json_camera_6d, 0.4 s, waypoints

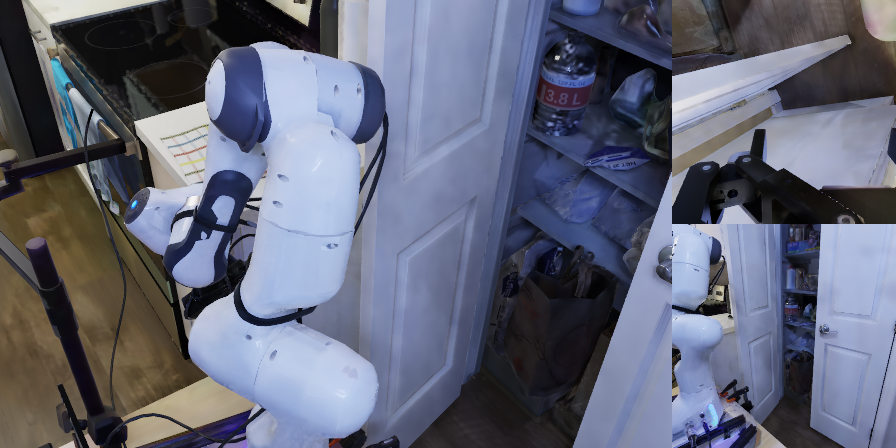R -154 154 1359, 51 54 67, -81 55 18, 88. Camera 877, 0 -78 -63
{"arm": {"position": [-0.154, 0.154, 1.359], "rotation": [0.272, 0.633, -0.725, -0.814, 0.553, 0.177], "gripper": 0.088}}

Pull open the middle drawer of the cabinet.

{"arm": {"position": [-0.245, 0.175, 1.441], "rotation": [0.505, 0.671, -0.544, -0.742, 0.659, 0.123], "gripper": 0.088}}
